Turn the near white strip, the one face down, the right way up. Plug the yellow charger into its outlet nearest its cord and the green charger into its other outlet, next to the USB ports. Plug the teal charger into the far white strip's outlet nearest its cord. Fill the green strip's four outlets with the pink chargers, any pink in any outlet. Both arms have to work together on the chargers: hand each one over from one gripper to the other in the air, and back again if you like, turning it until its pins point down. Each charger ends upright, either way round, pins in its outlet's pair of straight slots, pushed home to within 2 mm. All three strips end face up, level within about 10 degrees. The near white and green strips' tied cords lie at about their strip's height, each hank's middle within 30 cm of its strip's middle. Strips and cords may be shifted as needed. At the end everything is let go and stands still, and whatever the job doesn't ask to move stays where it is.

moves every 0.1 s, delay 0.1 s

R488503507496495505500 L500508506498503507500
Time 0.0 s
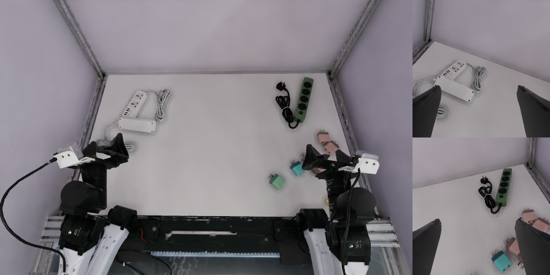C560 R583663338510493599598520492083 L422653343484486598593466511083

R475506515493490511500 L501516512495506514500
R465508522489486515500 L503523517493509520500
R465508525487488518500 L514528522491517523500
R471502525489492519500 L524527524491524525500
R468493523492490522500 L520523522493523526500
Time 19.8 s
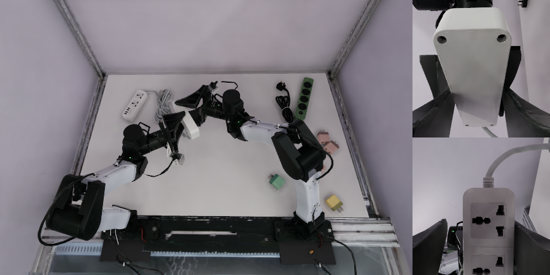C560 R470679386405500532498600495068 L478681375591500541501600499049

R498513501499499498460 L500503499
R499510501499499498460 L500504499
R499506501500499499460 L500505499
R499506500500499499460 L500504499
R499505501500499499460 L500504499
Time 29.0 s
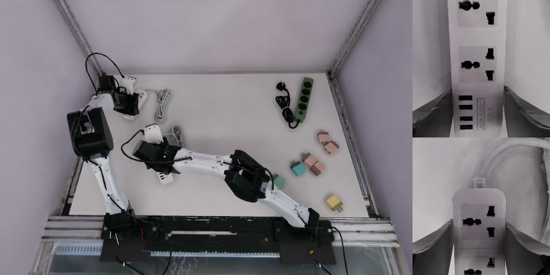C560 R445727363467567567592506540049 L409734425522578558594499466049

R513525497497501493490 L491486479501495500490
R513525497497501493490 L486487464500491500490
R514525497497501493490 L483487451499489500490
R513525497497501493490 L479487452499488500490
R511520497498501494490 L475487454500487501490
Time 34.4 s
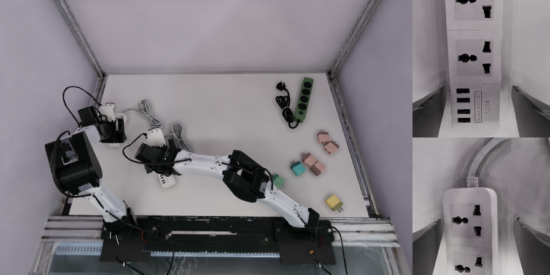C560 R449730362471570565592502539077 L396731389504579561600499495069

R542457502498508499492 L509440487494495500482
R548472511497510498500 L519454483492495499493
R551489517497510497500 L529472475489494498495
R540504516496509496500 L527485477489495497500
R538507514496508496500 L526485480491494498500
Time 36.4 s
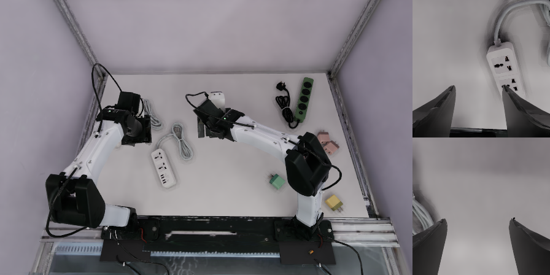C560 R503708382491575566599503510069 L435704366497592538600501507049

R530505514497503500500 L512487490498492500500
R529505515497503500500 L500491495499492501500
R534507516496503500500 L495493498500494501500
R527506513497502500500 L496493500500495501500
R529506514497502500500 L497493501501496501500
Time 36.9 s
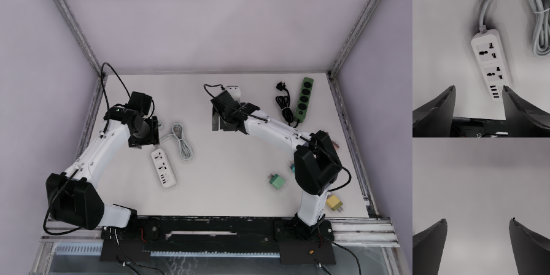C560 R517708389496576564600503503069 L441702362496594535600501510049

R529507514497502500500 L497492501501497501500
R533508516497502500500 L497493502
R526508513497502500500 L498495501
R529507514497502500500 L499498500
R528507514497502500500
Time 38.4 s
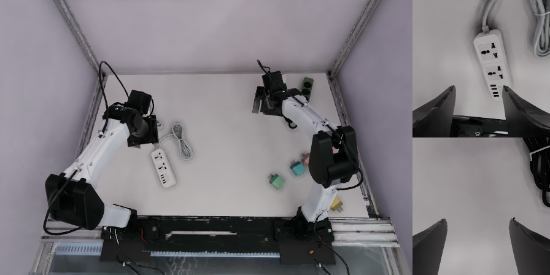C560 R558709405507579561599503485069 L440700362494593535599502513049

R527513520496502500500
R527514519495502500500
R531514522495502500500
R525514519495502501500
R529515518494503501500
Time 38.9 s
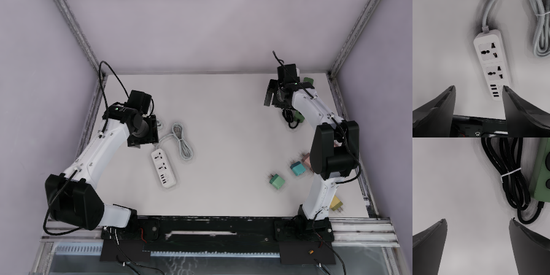C560 R571709413511579560598502479069 L440700362494593535599502513049

R529515518494502501500
R532515521494503501500
R524516516494502501500
R528517515493503501500
R529517516493502501500
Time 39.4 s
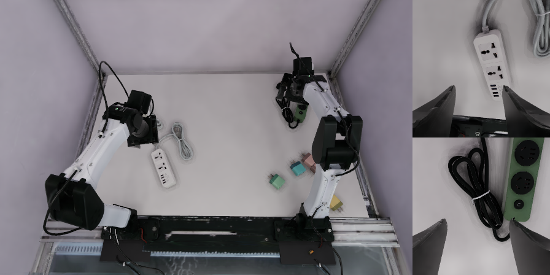C560 R585710419516580558596502472069 L440700362494593535599502513049

R532516519494502502500
R526518515494502502500
R524519511493502502500
R519518510493501502500
R515517511494501502500
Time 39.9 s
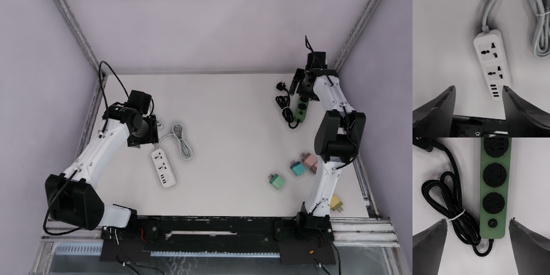C560 R598710425519581555594501466069 L440700362494593535599502513049

R512518508494500502500
R509518506494500502500
R509518505494500502500
R508517505495501502500
R507518504495501502500
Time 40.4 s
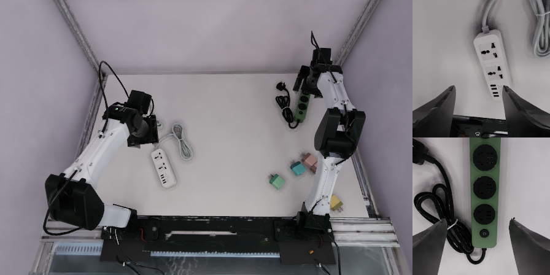C560 R602711428520582554594501465069 L440700362494593535599502513049

R507518504495500502500
R507518505495500502500
R505518504495500502500
R502518502495500502500
R499518501495499502500
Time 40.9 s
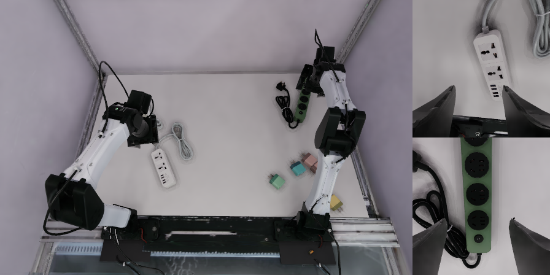C560 R605711429521582553593500464069 L440700362494593536599501513049

R498517501496499502500
R498516502496499502500
R498517502496499502500
R498516502497499502500
R498511500497500502500
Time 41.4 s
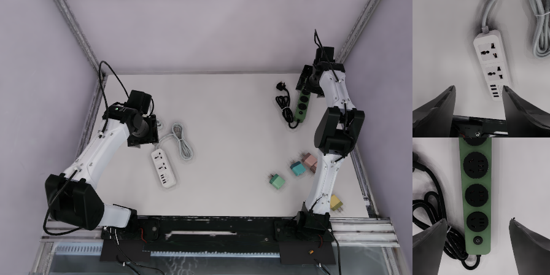C560 R606713430520583551593500464069 L440700362494593536599501513049

R499504499
R500498500
R501496501
R501497501
R501497501
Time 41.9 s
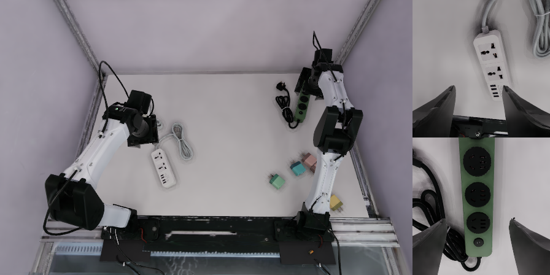C560 R605716429519585549593500464069 L440700362494593536599501513049

R501498500
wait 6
R499511504502500500500
R499524508504500499500
R499537508503500500500
R498543506
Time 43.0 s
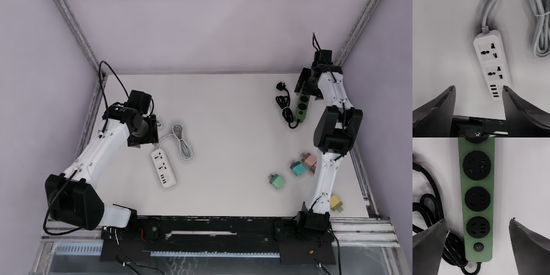C560 R605719430519584550593500464069 L440700362494593536599501513049

R499538509501500500500
R500540511
R500535507
R499528503
R498517500498500500460
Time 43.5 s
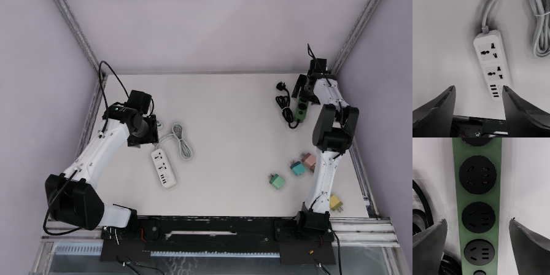C560 R606729433519584551593501464069 L440700362494593536599501513049

R498512499498500500460
R498512499498500501460
R499512498498500500460
R499512498498500500460
R498512499498500500460
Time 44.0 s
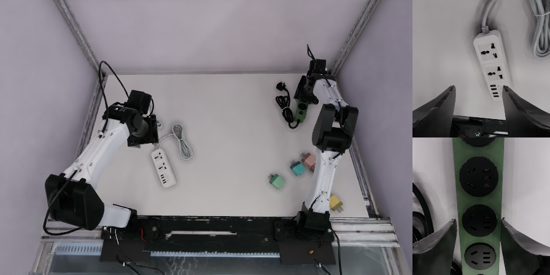C560 R606730433519584551593501464046 L440700362494593536599501513049

R499512498
R500511498
R492506489
R482501480498503500490
R472500470498504500490
R462499461496505501490
R460498460495504502490
R458498458494504502490
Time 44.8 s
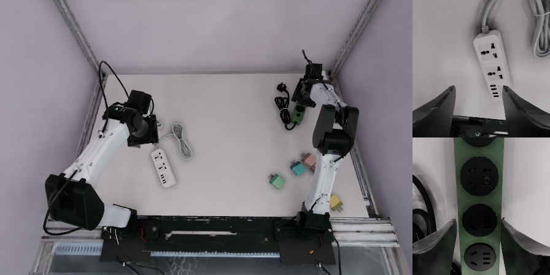C560 R602730428523581553592501460046 L440700362494593536599501513049

R458498457495504502490
R458498454495505501490
R457498452495505501490
R457497453495505501490
R458497453496505501490
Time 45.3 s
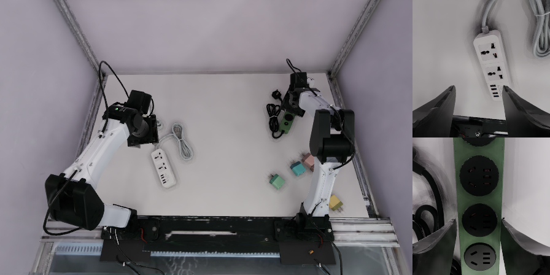C560 R588730417525582551589501455046 L440700362494593536599501513049

R470497463496504501490
R471497462496504501490
R471497461496505501490
R466497454496506501490
R460496450496505501490
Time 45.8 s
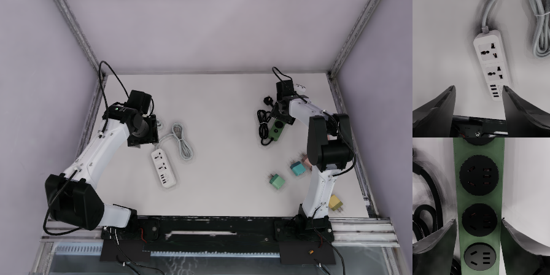C560 R577730407527582550587501450046 L440700362494593536599501513049

R460496450496505501490
R462496450496506501490
R465496450496507500490
R467496450496508500490
R468496450496508500490
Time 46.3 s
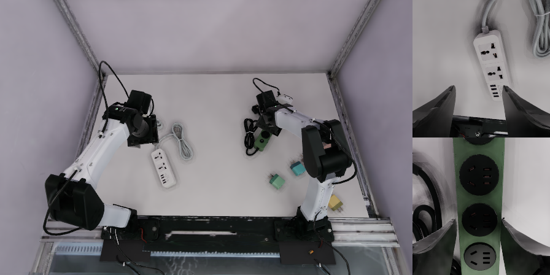C560 R561730394529583549585502447046 L440700362494593536599501513049

R469496450496508500490
R470496449496508499490
R471496449496508499490
R472496448496508499490
R474496448496508499490
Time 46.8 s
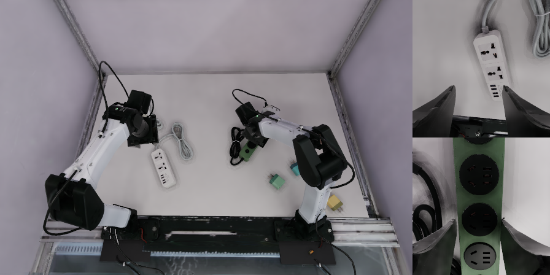C560 R546730382531583547581503441046 L440700362494593536599501513049

R474496449496508499490
R474496449496508498490
R474495449496508498490
R473495451496508498490
R483495464496507498490
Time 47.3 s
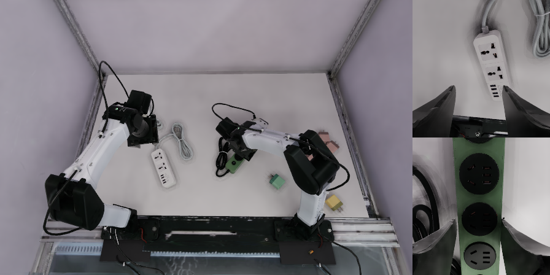C560 R532730368533583545577503437046 L440700362494593536599501513049

R483495467497507498490
R482495466497508498490
R475495460497508498490
R481495467497505498490
R484495468497505498490
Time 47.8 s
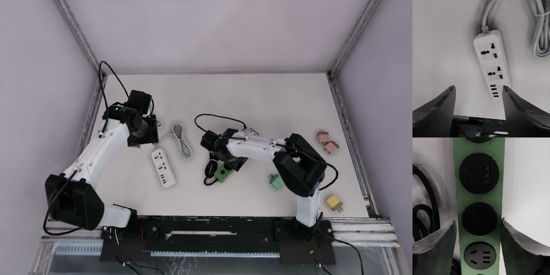C560 R522731357536583543573503432046 L440700362494593536599501513049

R488496471497506498490
R487496471497506498490
R486496471497504498490
R488496473496504499490
R493496478496503498490
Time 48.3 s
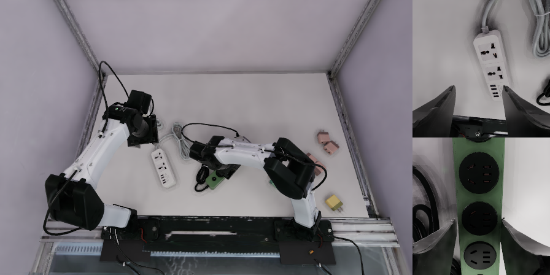C560 R515731350538583541570504428046 L440700362494593536599501513049

R496499481496503498490
R497501483496502498490
R498503483496501498490
R497505483496501498490
R496507482496501498490
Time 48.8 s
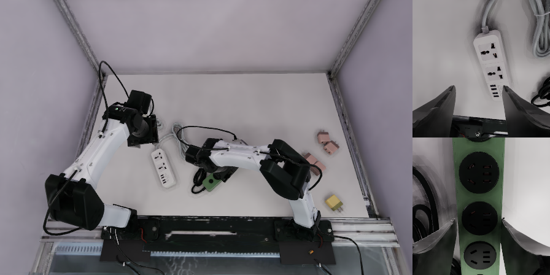C560 R513731348539583540568504426046 L440700362494593536599501513049

R496508482496500498490
R496508483496500499490
R496508483496500499490
R497509484495500499490
R497508484495500500490
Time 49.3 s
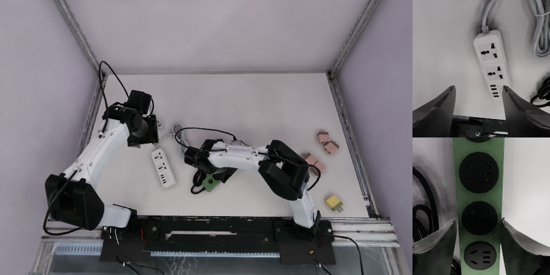C560 R513730348541582541567504426046 L440700362494593536599501513049

R497508484495500500490
R497509484495500500490
R497509484495500499490
R497508484495500499490
R497508484495500499520
R497509484495500500520
R497508484495500500519
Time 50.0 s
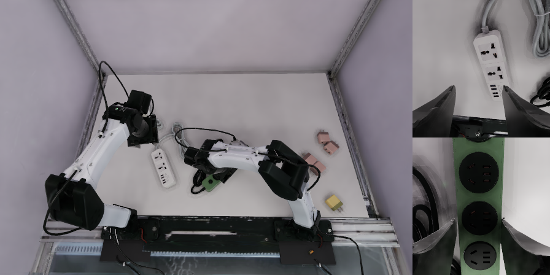C560 R512732347540582540567504426054 L440700362494593536599501513049

R502501488496499498500
R507495493498499497500
R509494496499499497500
R509494497499499497500
R504479495
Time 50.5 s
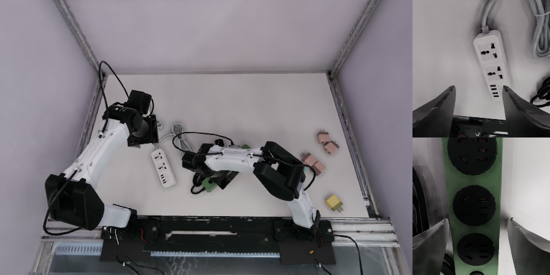C560 R510735344539584537567502426064 L440700362494593536599501513049

R499464494
R494452494499492500500
R490445496497485502500
R497449497495478502500
R505457498494474501500
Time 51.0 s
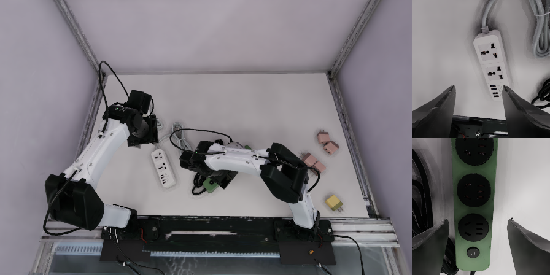C560 R510725341539584537571498430064 L440700362494593536599501513049

R514468499493472500500
R523477500493471500500
R530486502492470500500
R531490506493470501500
R529492508493470503500
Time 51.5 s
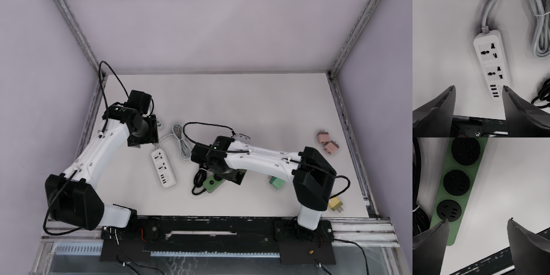C560 R519714338528588538589491455064 L440700362494593536599501513049

R528493508494469503500
R528494507494468504500
R528494508495468504500
R527494508495468504500
R527494509495468504500
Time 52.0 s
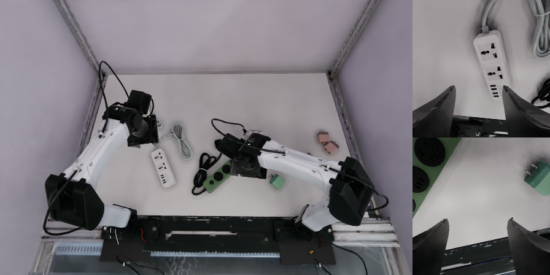C560 R535712337516593534598489486064 L440700362494593536599501513049

R527495509495467504500
R528496508495467504500
R529495508495466504500
R528495508496466504500
R527497508496465504500
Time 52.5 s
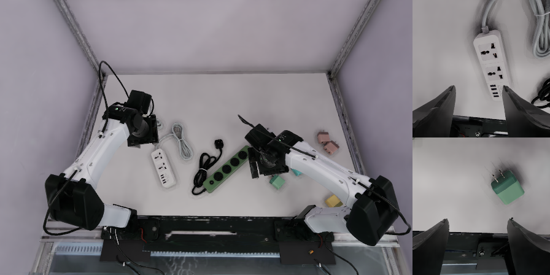C560 R550710337504596527598491517064 L440700362494593536599501513049

R526500506495465503500
R516501505497472502500
R513506505497473502500
R510509506498474503500
R509509507498478503500
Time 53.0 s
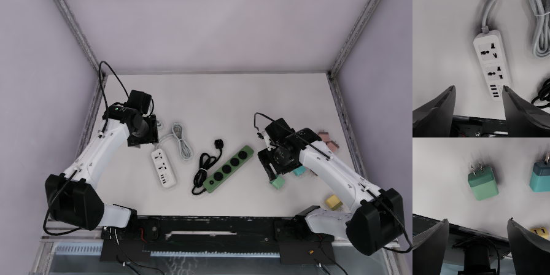C560 R560711337496598518589495546064 L440700362494593536599501513049

R505510509500481503500
R498510510501483504500
R496512509501485504500
R495512512502488504500
R494511514502490504500
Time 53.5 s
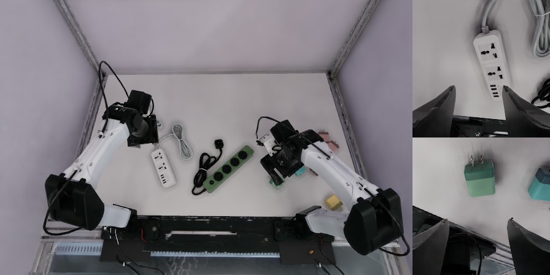C560 R564715335493599511579499562064 L440700362494593536599501513049

R494511514502491504500
R494511514502491504500
R495509513503493503500
R495506513504495503500
R495504513504497504500
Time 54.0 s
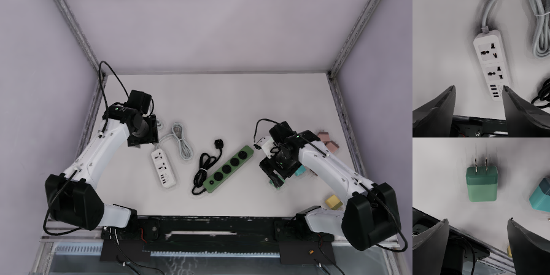C560 R564718335491599508573501568064 L440700362494593536599501513049

R495503513504497504500
R495502513504498503500
R495502513504498503500
R496502511503499503500
R497501508502499502500
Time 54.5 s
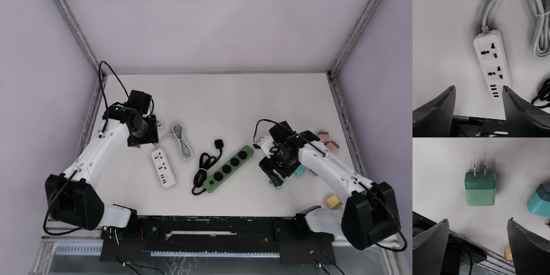C560 R563719337490599510572501570064 L440700362494593536599501513049

R498500505
R498500502
hold
hold
hold
